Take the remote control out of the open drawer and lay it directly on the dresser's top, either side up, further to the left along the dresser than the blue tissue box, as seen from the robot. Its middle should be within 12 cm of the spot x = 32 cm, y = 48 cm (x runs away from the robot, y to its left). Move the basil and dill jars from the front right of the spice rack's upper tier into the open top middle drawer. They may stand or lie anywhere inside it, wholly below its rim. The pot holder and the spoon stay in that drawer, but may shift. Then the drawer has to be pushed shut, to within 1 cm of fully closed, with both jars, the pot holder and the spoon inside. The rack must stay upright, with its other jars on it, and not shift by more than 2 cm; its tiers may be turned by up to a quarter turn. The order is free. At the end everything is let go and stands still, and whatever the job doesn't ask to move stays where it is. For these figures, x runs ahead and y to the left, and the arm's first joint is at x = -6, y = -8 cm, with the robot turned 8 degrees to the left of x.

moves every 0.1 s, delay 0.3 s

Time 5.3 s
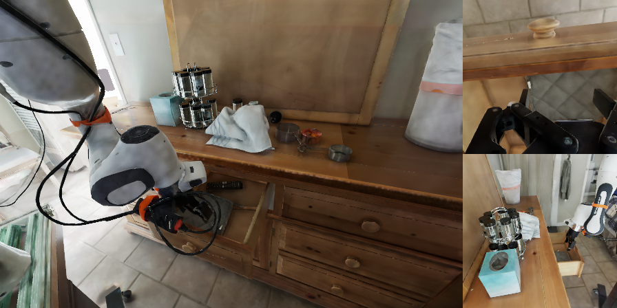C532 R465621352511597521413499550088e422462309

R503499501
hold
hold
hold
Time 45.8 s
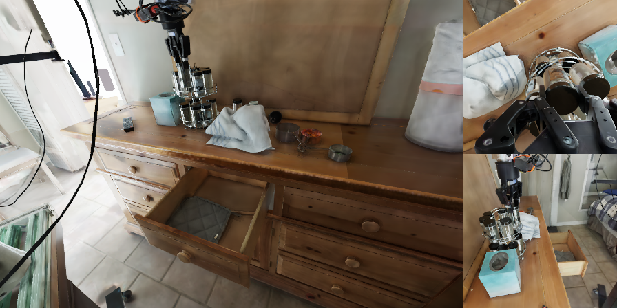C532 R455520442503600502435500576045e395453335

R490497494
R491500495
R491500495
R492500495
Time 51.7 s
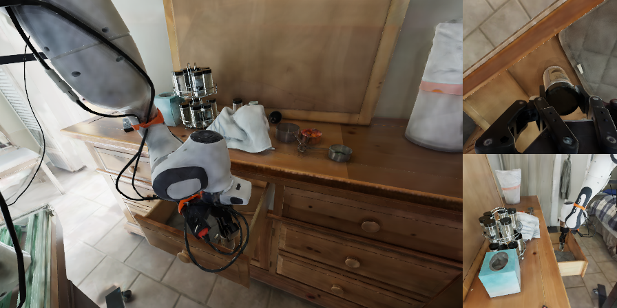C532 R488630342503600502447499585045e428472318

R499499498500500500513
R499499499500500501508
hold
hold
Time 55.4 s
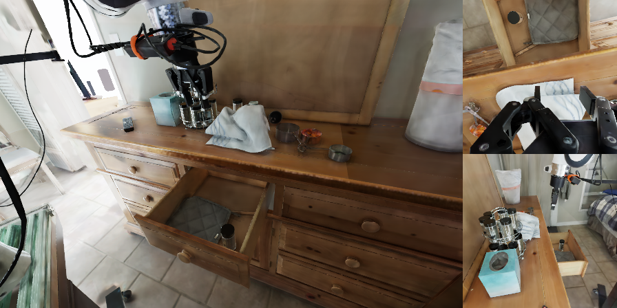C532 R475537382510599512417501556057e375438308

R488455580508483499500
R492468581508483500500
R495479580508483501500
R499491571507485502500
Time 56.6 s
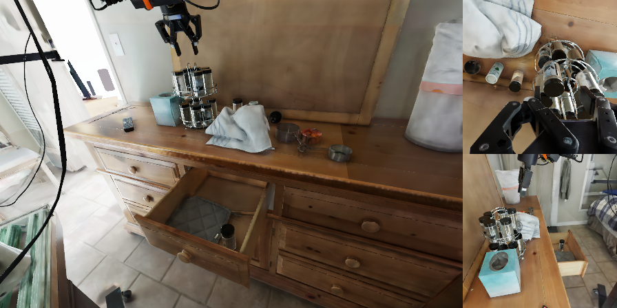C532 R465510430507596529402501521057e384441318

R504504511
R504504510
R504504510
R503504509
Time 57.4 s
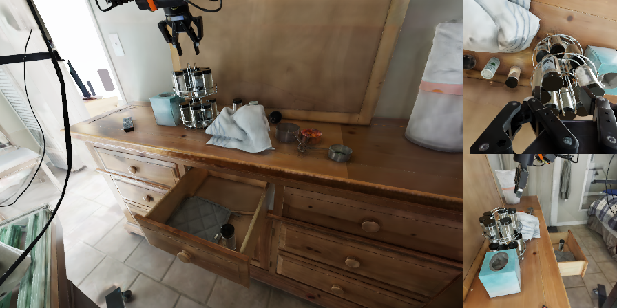C532 R465510434505595530402500519057e387443320

hold
hold
hold
hold
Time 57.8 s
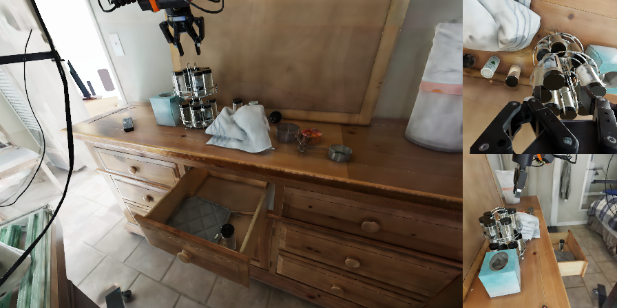C532 R466510434505595530402499519057e388443320

R500509498496500500500
R500517498493499501500
R499529498489499502500
R499536499486500504500
R500539500485501504500
R501539501484501505500
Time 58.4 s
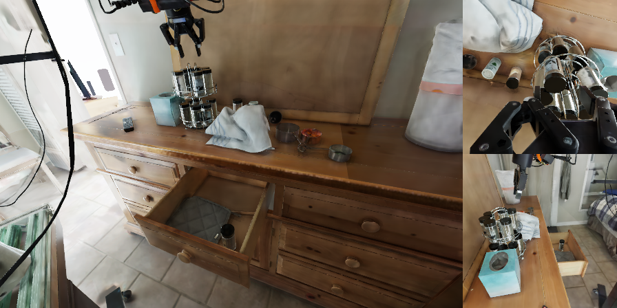C532 R466513434506596527402501517057e389444321

R503532506486501504500
R504526511489501504500
R504516515493502503500
R504509517495502502500
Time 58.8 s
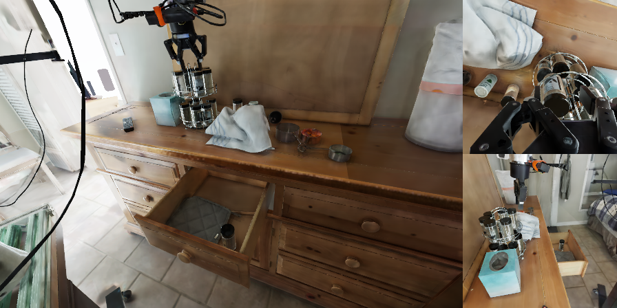C532 R466524433504599512401502515057e394448327

R504503516497503502500
R503500515498503502500
R503499513499503502500
R503499511499502501500
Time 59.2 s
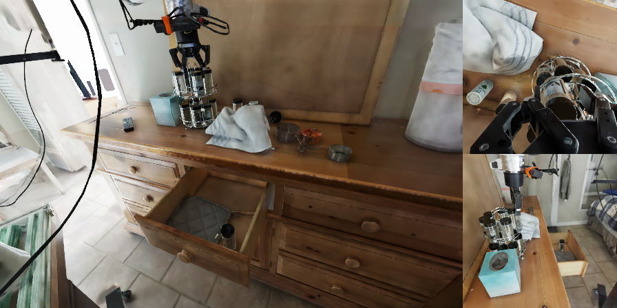C532 R467530436502600505401501514057e399453333

R502500507
R500500504498502501500
R499500501498503501500
R499499500498503501500
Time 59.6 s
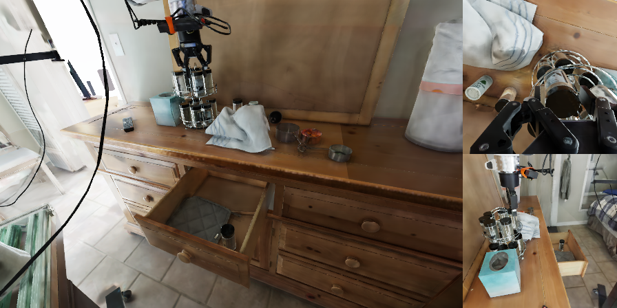C532 R467530440502600505401501514057e401456336

R499499499499503501500
R499500499499503501500
hold
hold
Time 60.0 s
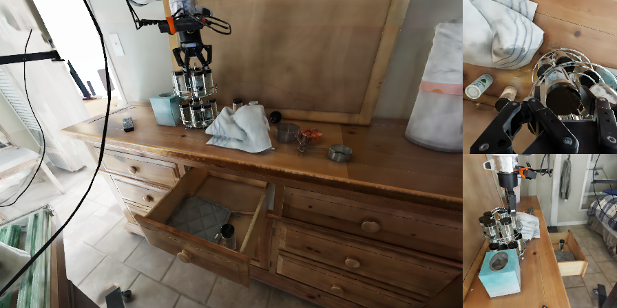C532 R468530441502600504401501514057e402457337

hold
hold
hold
hold
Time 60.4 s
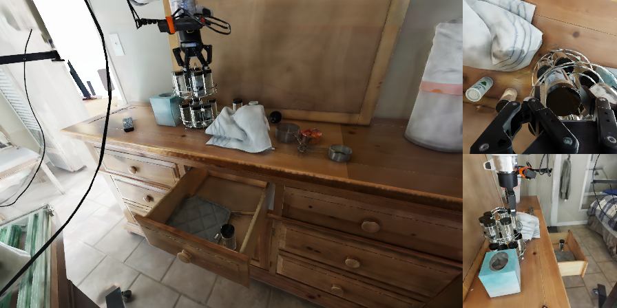C532 R468530441501600503401501517057e402458337

R500499500500499500460
R500499500500499500460
R499499500500499500460
R499499500500499500460
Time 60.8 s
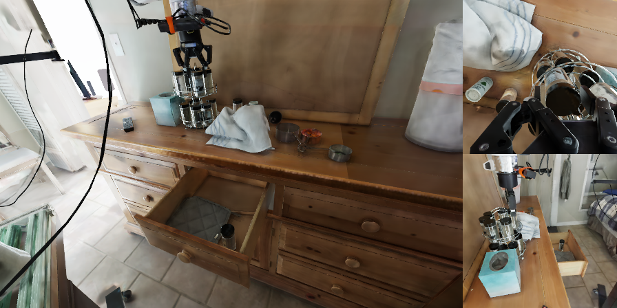C532 R468530441501600503401500517056e402458338

R500494500500499500460
R500488500500499500460
R500483500500500500460
R500480500
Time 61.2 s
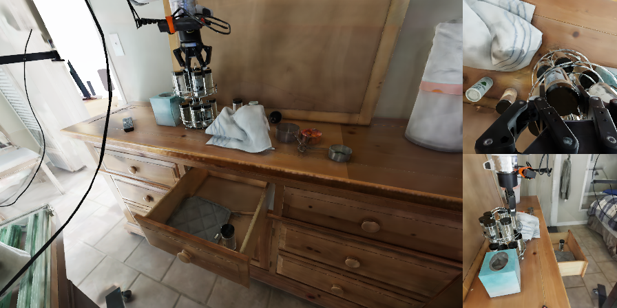C532 R467530441501600503401501517045e402458338

R500475500
R499472500
R499474496
R498477492
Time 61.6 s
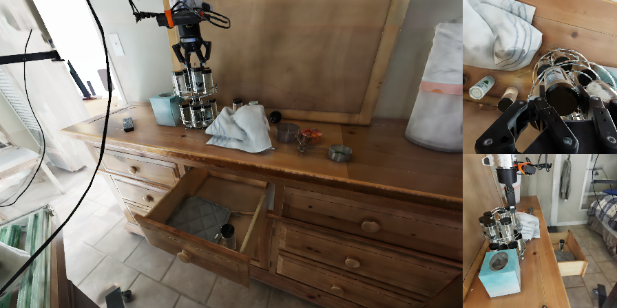C532 R468526441501600503401501517045e402458338

R497484489
R496488487
R497492489
R496495490
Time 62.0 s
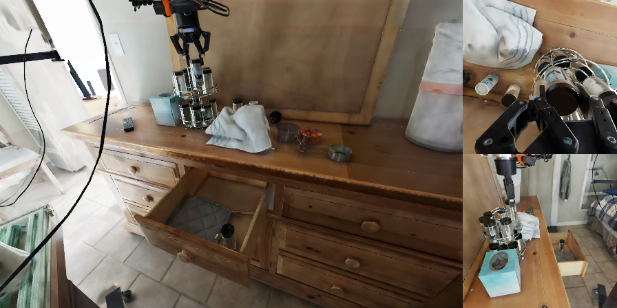C532 R468519440501600503402501518045e401458338

R496498492
R495499492
R495499493
R495499493
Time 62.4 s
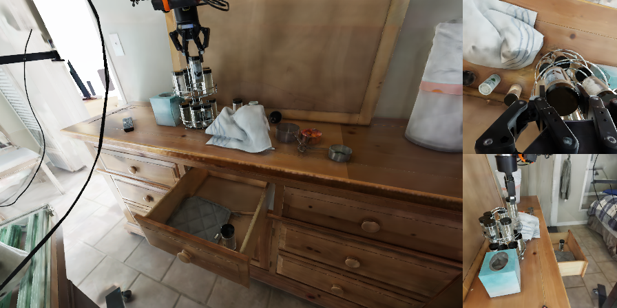C532 R468517439502600502402501518045e401457337

R495499494
R496498496
R497499499
R498500501
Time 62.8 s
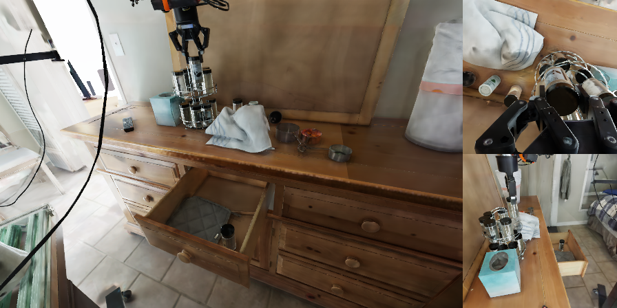C532 R468517438502600502402502517045e400456337

R500501503
R501501504
R502501504
R502500503
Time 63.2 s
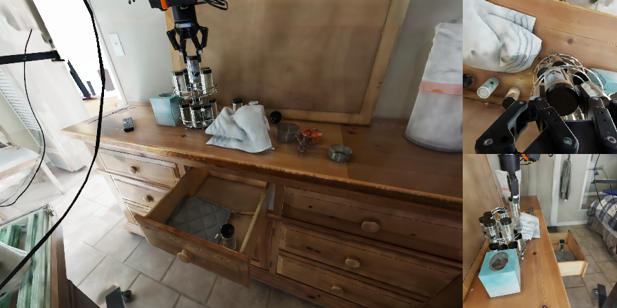C532 R466516436501600502401500517045e399455335

R502500502
R501500502
hold
hold
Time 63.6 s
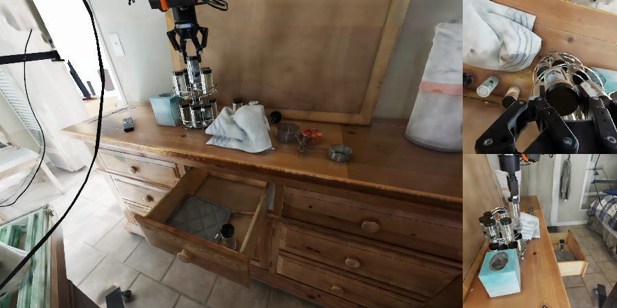C532 R467517437501600503401501517045e399454335

hold
R500501493
R499501485500502501490
R499503466500505500490
R498504449500507500490
R499511430499511499490
R500517416499513499490
R505528410499516499490
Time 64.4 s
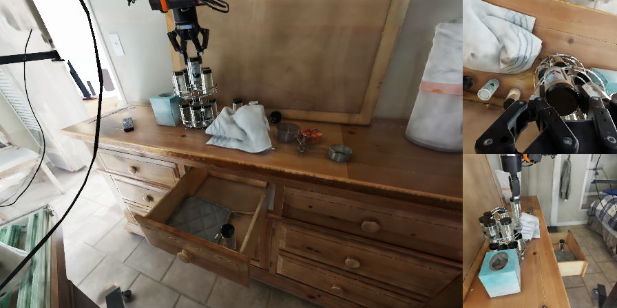C532 R467518433500600504402499519045e398453332

R509536410499518499490
R513544414499519499490
R516549420499519499490
R518550426500520499490
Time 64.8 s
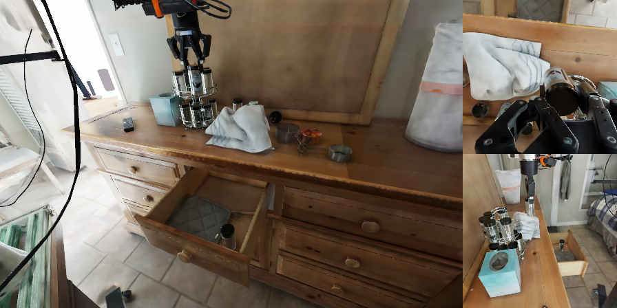C532 R471523413500600504405499532045e392445321

R519550430500521499490
R520549433500521499490
R521548434500521499490
R521552440500520499490
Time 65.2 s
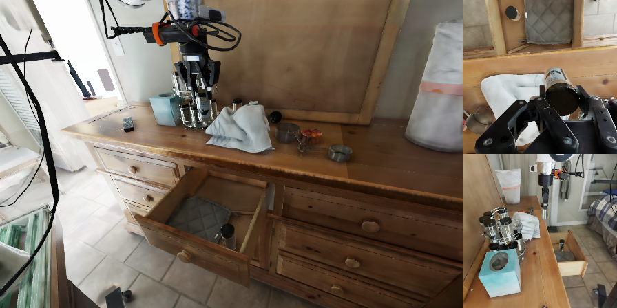C532 R479539388500600503413499549045e388442314

R521557446500519499490
R519568458500516499490
R517576468499514499490
R514584481499511500490
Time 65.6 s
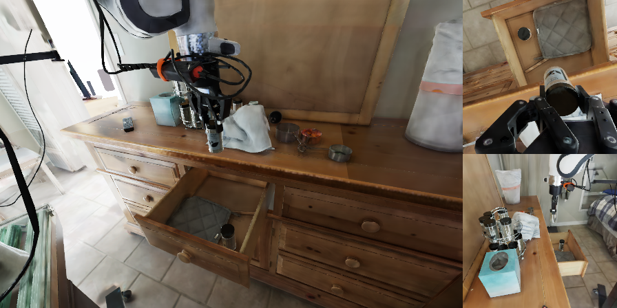C532 R486555367502600503425499566045e390442311

R513588490498508500490
R512589497498506500490
R512589500498505499490
R512581502498503499490
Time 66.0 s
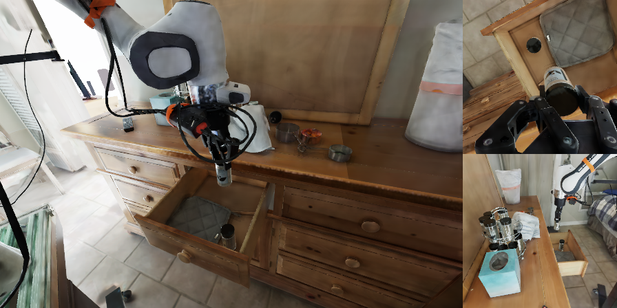C532 R490577356502600504435498576045e400446311

R513574503498502499490
R514564505
R515558506
R514552506497499499490
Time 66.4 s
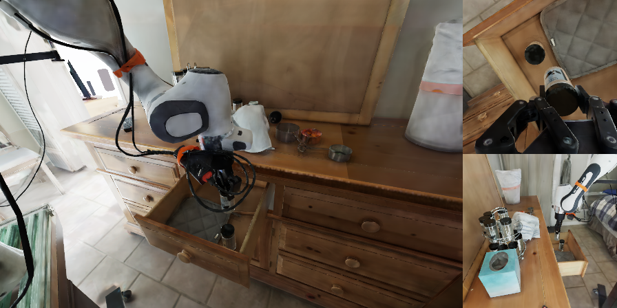C532 R490603355502600504439498579045e414457316

R514548505497499499490
R513539505497499499490
R512532505497499499490
R510524504497499499490
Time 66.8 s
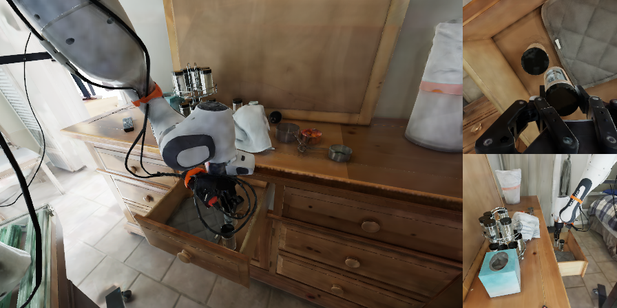C532 R491620355501600504440497580045e423467319

R509518504497499498490
R508512504497499498490
R507508503497499499490
R507505503
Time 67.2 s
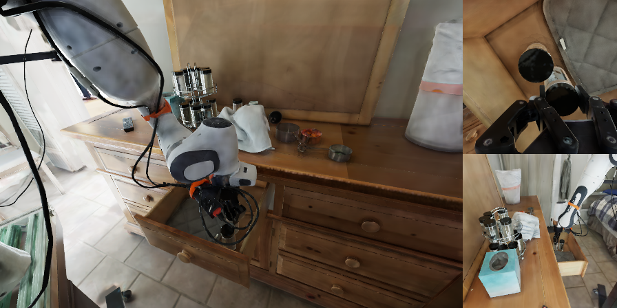C532 R492628355501600504440497580045e428474321

R507504503
R506504502
R505504502
R503504502498499500514
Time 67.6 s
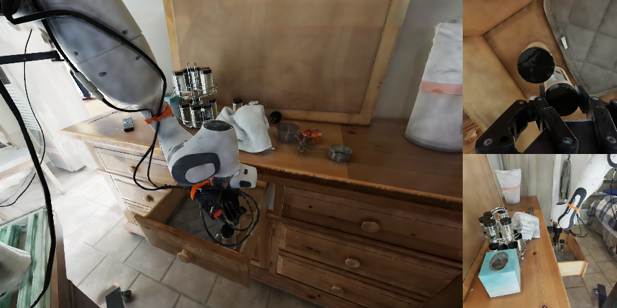C532 R493630355502600504440498580045e429475322

R502503501498500500513
R501502500499500500513
R500500499499500501508
R499500498
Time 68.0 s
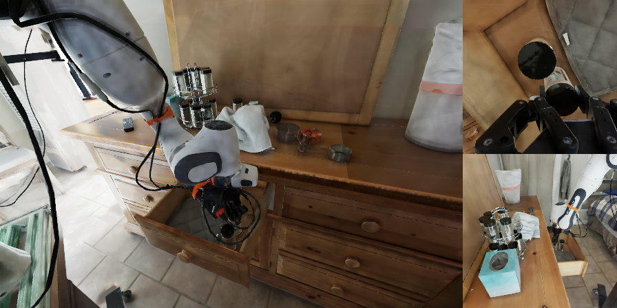C532 R494631356503600503440500580047e429476323

R498499498
R498499499
hold
hold
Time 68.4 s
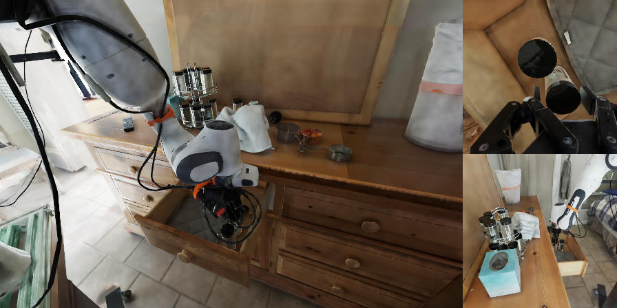C532 R495631356503600502440500580058e429477324

hold
R499490500
R499482500
R498463500
R497446499
R492435497
R486431495
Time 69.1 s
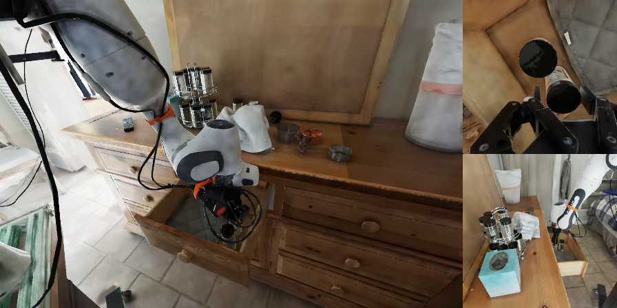C532 R495630356502600501440500580058e428475323

R477441488502499502500
R470453482504499503500
R460471469506498505500
R452484458507497506500
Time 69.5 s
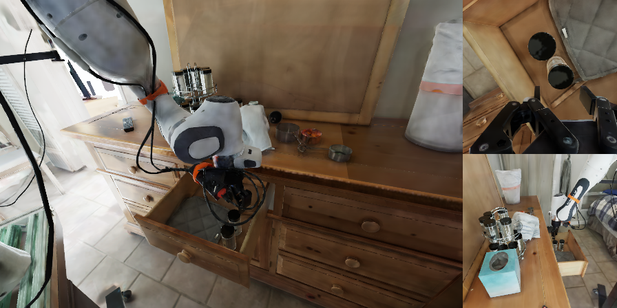C532 R496614356503600500440502580058e422466320

R442492445509496508500
R437494437510496508500
R435494435511495508500
R436492434511495507500
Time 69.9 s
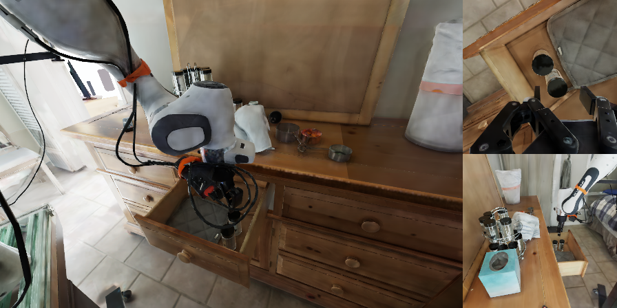C532 R488606347498600504439496579058e416457312

R441495443510496505500
R446498451509496505500
R456509467508496504460
R465519478508497504460
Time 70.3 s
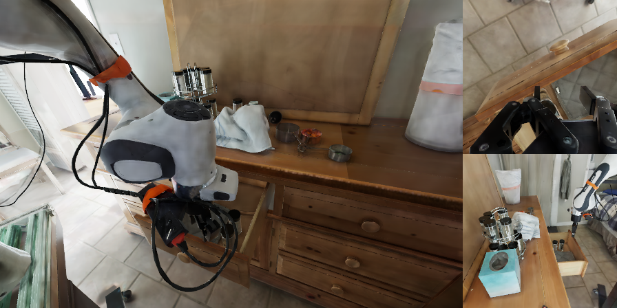C532 R471607326486598513437481576058e411452300

R476534493508498504460
R484548502508499503460
R492553508507500502462
R499555510507500501471
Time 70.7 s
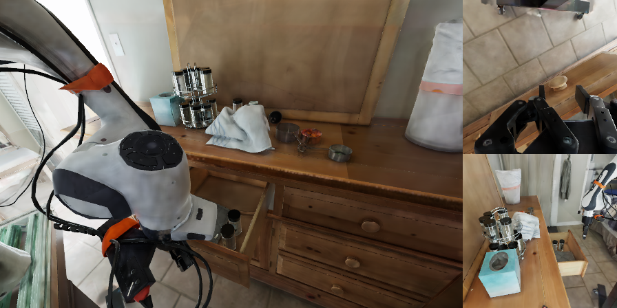C532 R458611314479596519436472572042e410451293

R505546510506501500481
R508538508505501499490
R509527506504501498500
R509519504503501497500
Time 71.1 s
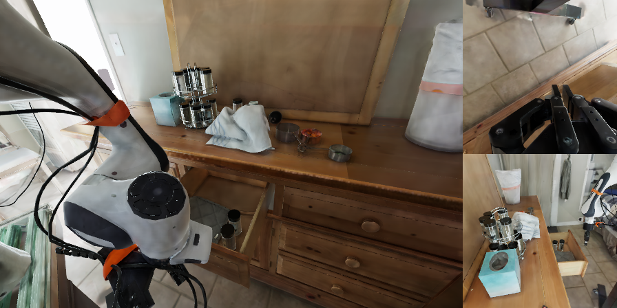C532 R452624315473593523437465570006e419459290

R509512502502501496500
R508507501502501496500
R508504501501501496500
R507502500501501496500
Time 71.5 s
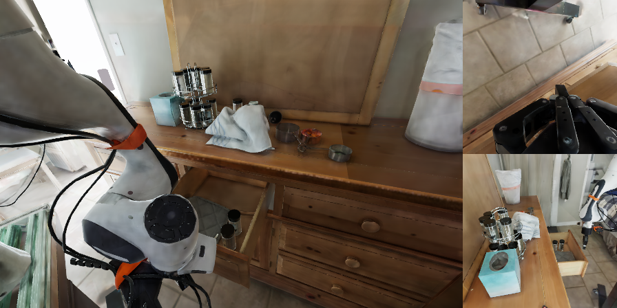C532 R452632316471592526438461568000e426466288

R507502500501501496500e501502494
R506502500501501496500
R504502501501501497500
hold
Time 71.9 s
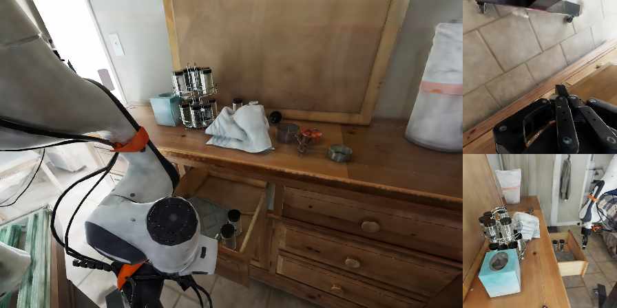C532 R453633317472592526438462568000e426467287

hold
hold
R498499500
R498498500
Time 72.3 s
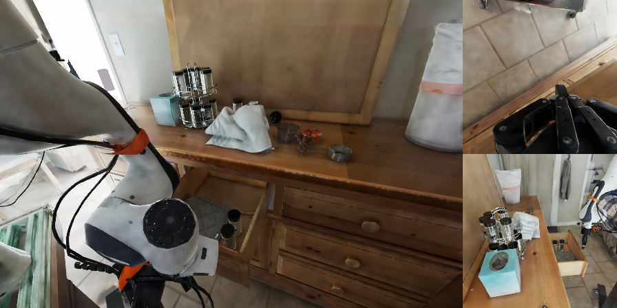C532 R454633317475593527438463569000e427468286

R499498499
R499498499
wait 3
R503498505
R506497511
R509497518
R512497522
R515498527500502500500
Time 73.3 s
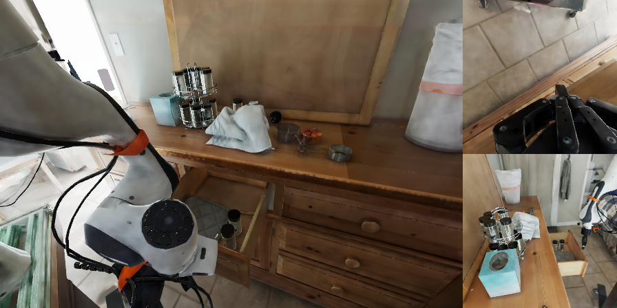C532 R454634317475593528437463568000e427468286

R517498532
R522498542503504500500
R528498555505505499500
R533498566507506498500
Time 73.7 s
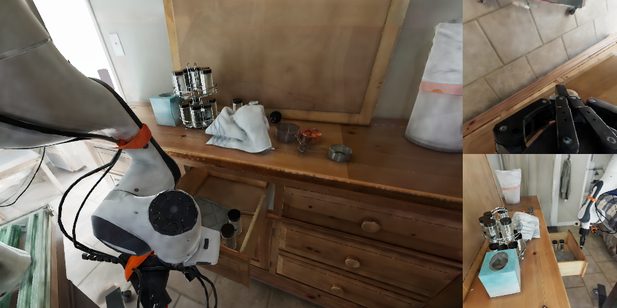C532 R455633322475593528437463568000e427468288

R536499572508507497500
R537501574508507496500
R536502574508507496500
R536502573509507497500
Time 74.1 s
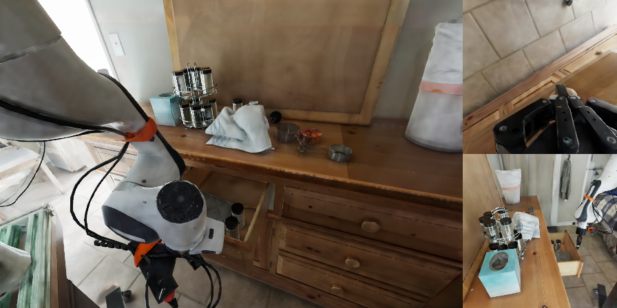C532 R459631330477592531438461569000e428469289

R535503572509507497500
R535503572509508497500
R536503572509508497500
R536503572509508497500
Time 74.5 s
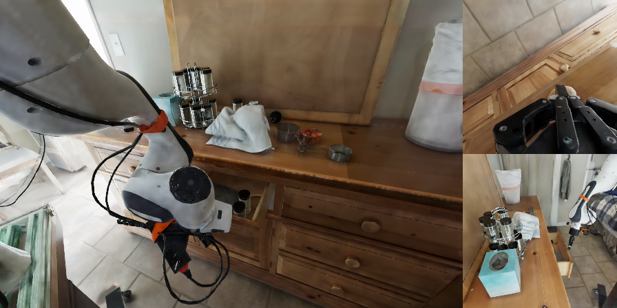C532 R466630346483591538440459569000e431473291

R536503572509508498500
R536503572509508498500
R536503571509508497500
R533503565508507498500
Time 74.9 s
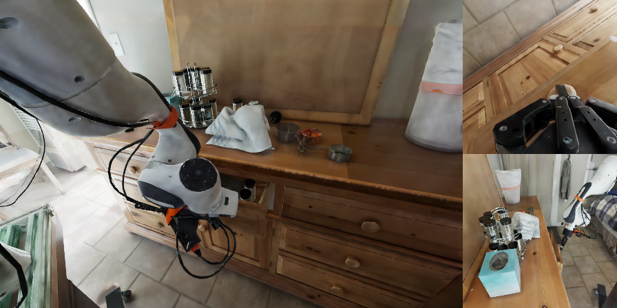C532 R472630360488588545442457569000e434478292

R530504558507506498500
R526504550505505500500
R524504544503504500500
R522504540502503500500
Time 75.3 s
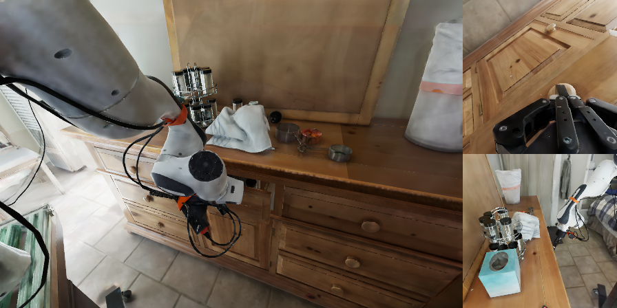C532 R479629375493585551444454569000e437483295

R521504538502503501500
R516505528502503501500
R512505518
R508506510
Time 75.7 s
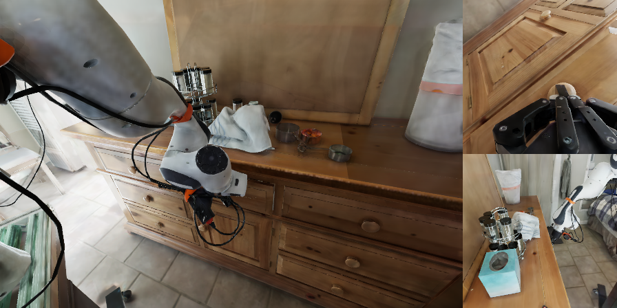C532 R482629383494584554444453568000e438486298

R506506506
R506506506
R506506506
R505506507
